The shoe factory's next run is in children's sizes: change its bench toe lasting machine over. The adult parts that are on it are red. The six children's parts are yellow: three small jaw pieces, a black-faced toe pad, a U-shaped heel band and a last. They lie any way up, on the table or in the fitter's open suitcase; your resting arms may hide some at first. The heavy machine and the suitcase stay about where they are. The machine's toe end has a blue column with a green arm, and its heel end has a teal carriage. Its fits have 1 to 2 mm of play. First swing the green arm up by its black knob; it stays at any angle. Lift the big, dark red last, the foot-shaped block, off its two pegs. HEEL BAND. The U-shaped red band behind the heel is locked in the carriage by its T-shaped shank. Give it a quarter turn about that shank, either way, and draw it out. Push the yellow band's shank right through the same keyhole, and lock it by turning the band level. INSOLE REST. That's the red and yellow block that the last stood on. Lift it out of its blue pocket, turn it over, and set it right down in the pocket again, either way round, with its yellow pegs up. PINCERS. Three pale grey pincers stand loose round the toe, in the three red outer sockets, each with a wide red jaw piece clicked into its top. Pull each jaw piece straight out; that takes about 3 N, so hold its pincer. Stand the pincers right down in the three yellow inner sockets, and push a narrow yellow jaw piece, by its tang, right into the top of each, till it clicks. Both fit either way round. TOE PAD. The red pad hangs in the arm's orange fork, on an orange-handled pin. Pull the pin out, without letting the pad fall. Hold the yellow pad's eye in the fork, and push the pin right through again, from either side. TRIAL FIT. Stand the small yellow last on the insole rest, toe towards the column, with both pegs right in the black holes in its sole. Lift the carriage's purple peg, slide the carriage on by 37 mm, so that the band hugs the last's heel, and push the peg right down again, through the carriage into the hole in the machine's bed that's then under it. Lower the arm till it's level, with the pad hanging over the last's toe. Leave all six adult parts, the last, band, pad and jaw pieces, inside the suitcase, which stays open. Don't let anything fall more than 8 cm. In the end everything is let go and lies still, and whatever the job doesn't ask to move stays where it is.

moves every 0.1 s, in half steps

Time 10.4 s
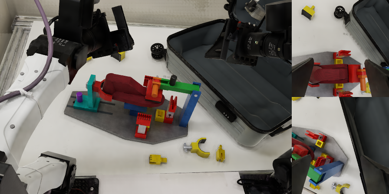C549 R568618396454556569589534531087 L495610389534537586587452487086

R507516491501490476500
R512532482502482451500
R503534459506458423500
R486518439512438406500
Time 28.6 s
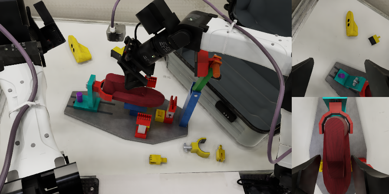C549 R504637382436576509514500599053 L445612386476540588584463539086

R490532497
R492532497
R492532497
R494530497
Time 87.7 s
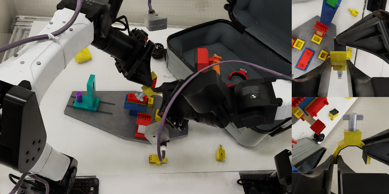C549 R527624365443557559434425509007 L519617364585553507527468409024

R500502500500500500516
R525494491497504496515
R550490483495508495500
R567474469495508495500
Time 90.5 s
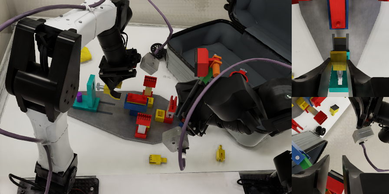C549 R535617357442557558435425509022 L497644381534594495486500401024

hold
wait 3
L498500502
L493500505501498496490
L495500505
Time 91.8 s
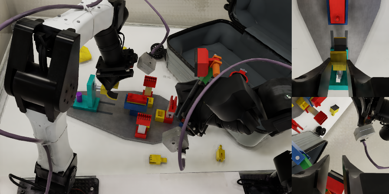C549 R535617357442557558435425509022 L494645381533594495488499401024

L499496504502504498490
L495498505
L491498505
L492500503
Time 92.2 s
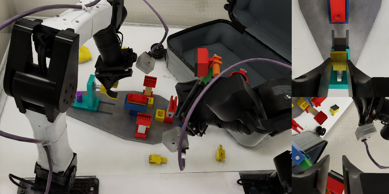C549 R535617357442557558434425509022 L494644381534594496487500401024

L494500503
hold
hold
hold
L486500500
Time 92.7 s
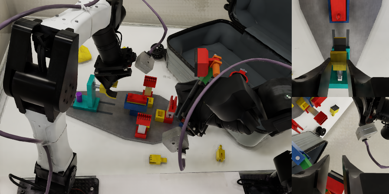C549 R535617357442557558434425509022 L494644382534594496487500401024

L476500501498504500490
L468500504498502500490
L460502505499500504490
L456504506499498510490
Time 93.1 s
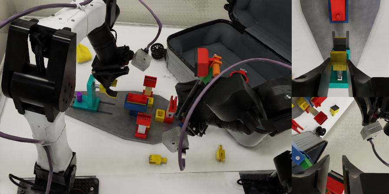C549 R535617357442557558434425509022 L493643382541591495486501401024

L452506506500496518490
L450508507501496522490
L446510507501496526490
L446510507501496524490
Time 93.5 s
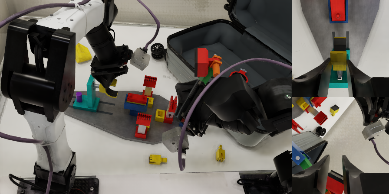C549 R535617357442557558434425509022 L492643382541591495486501401024

L448510507501496524490
L463508507500496518490
L492506501499500508490
L498504500499502506490
L500504500499502504490
L500504500
L498504500
L498504500
L498504500
L498504500
L498504500
L498504500
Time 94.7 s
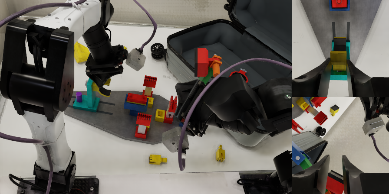C549 R535617357442557558434425509022 L488644382536593496488501401024

L498504500
L498504500
hold
hold
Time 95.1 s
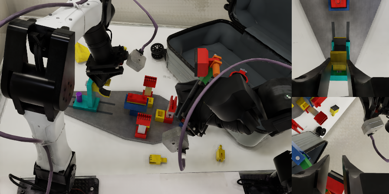C549 R535617357442557558434425509022 L488644382535594496487500401024

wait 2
L498500518513496504490
L499498538527492507490
L499496540543492502490
L499492538554492499490
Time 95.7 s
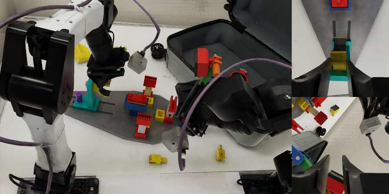C549 R535617357442557558434425509022 L488645382533594501488506401024

L501488536564494494490
L503484536565496491490
L500482534565496491490
L500478534565496491490
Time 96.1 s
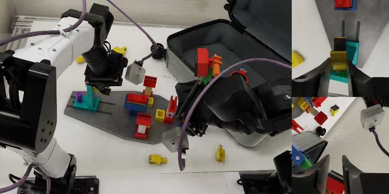C549 R535617357442557558434425509022 L488645381536590524489529405024

L500476534565494491490
L500474532565494491490
L500472530565494489490
L500472528565494489490
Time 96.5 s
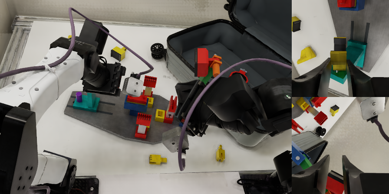C549 R535617357442557558434425509022 L488645380539581544490552415024

L499474524559494490490
L499478520553494491490
L498486514539494493490
L497492508529494494490
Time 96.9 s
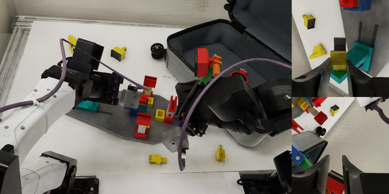C549 R535617357442557558434425509022 L488646379541570559491567426024

L499496504518500496490
L502502498508504497490
L502500500506504497490
hold
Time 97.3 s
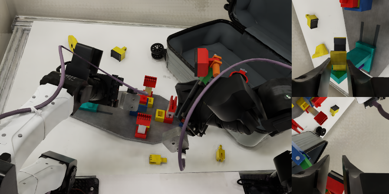C549 R535617357442557558434425509022 L488646379541568561491570429024

hold
hold
L500500500504502497524
L500498500504500497524
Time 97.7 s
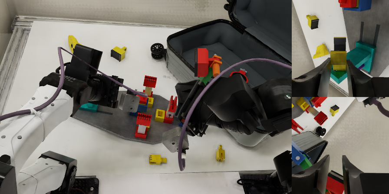C549 R535617357442557558434425509022 L488646379541567561490570429034

L496486486500502498523
L496470472496506499500
L489456459496508499500
L484442454497508496500
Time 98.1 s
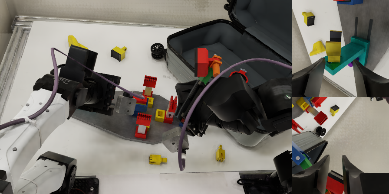C549 R535617357442557558434425509022 L485645375540569560490568428047

L481434460501504494500
L479438464501500494500
L450460484491470491500
L420480503480442486500
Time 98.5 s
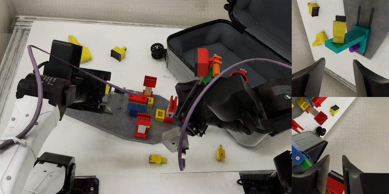C549 R535617357442557558434425509022 L478637370537568564498569428047

R474508503484510516500 L382478511480410474500
R450516505470522534500 L356468513483386466500
R425520514453544559508 L347440500506374457500
R412512524444564578508 L345418488526368454500
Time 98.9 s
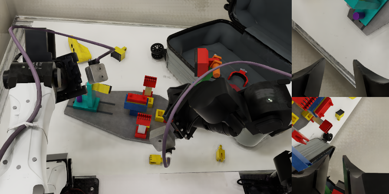C549 R531622357443559557440423520024 L459636371513571569539560431047

R389502527434574595527 L356432466535372457500
R368496527428580608522 L365446455539376459500
R355510531432568600525 L387462456536396467500
R349524532437556589511 L406478458533412473500
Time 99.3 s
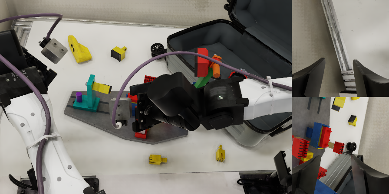C549 R512631362443555561488421560056 L436630361474562575583554484047

R366528538454536565507 L436492472522440483500
R382524542470522546500 L457494481515460490500
R409510542484508530500 L475486497512480496500
R425498542494502519500 L485484506510490501500
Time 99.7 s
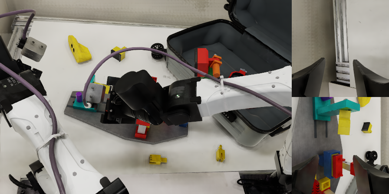C549 R498641369442555560508430571060 L431632357464561570588548503047

R440492538498498514500 L487482510508494503500
R446488535500498512500 L489482511508496503500
R458486530501500510500 L489482511508496503500
R465484525501502510500 L489482511508496503500
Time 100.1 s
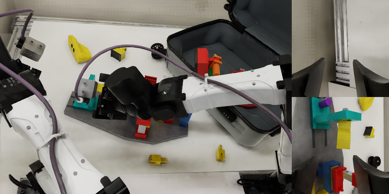C549 R493645373442555560509431572060 L430631357463561570588548504047

R472478518501500510500 L491484511508496503500
R477472511501500510500 L493486509506498503500
R479468509501500510500 L495490505
R479466507503500510500 L498494502
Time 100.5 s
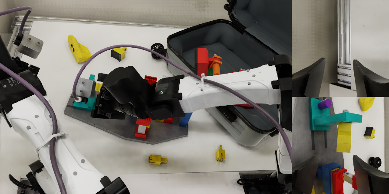C549 R492646374442555560510431572060 L429630358461558572587549508047

R481468507503500510500
R483472506503500508500
R485476506501500508500
R491482505
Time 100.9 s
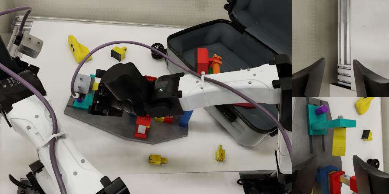C549 R490642375440553560512431572060 L429630358461558572587549508047

R497492504
hold
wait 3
R493510505496504503500
R487516510493508507500
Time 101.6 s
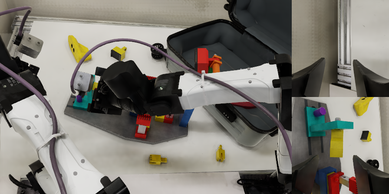C549 R489642376440552561513431572060 L429630358461558572587549508047

R478522519497504504492
R477524525498502502492
R479520525500500500488
R481514523500500500493
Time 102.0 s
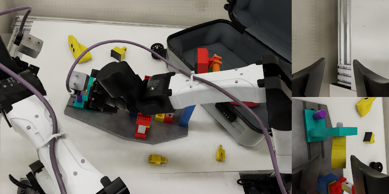C549 R486647379441553561514432572049 L429629358461557572587549508047

R486504514500500502495
R491498505
R494496501
R496496499
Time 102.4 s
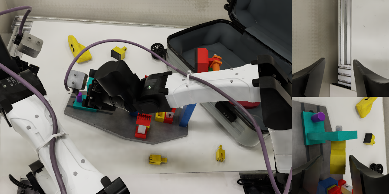C549 R485648381441553561514432572047 L429629358461557572587549508047

R496496499
R498496498
R498496498
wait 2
R500498500502500500460
R500500500502500500460
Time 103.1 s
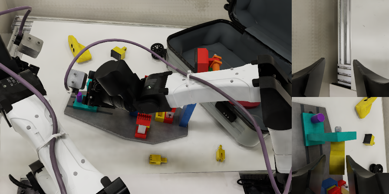C549 R485647381441552561514432572029 L429629358461558572587549508047

R500500500500500500465
R500504498498500500477
R500502498498500500477
R499502496498500500477
R500504498
hold
R510504501515500488490
R518506502531502478490
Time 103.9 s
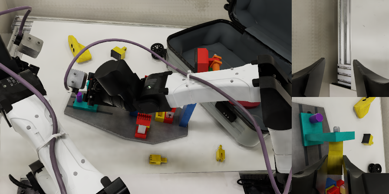C549 R485647381441552562514431571024 L429629358461558572587549508047

R517500504542502478490
R513494506548506484490
R515494504555508489490
R515490504558510492490
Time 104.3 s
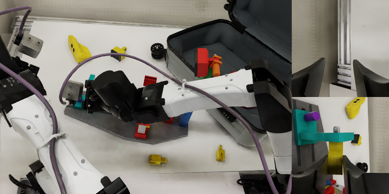C549 R485647381443543570508418557024 L429629358461558572587549508047

R516492502558510492490
R516492500556510493490
R516494500554510493490
R518494498550508493490
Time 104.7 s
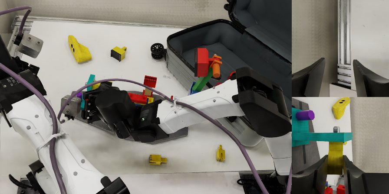C549 R485647380444529578505408539024 L429629358461558572587549508047

R518494498548508494490
R520494495546508494490
R520494495544508494490
R519498493541508493490
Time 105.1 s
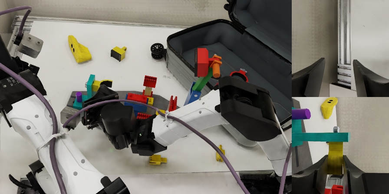C549 R485648380445513583503401517024 L429629358461558572587549508047

R519502493535506491490
R519508493531506492490
R519516493523506491490
R519524493515506490490
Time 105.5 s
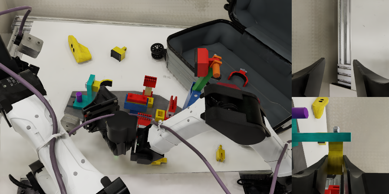C549 R485649380446503584501400504024 L429629358461558572587549508047

R510512497509502493490
R500500502506498497490
hold
hold
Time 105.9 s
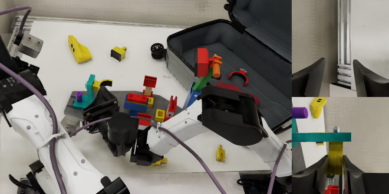C549 R485649380446501584501400502024 L429629358461558572587549508047

hold
hold
R500500500502500498525
R500500502502500498525
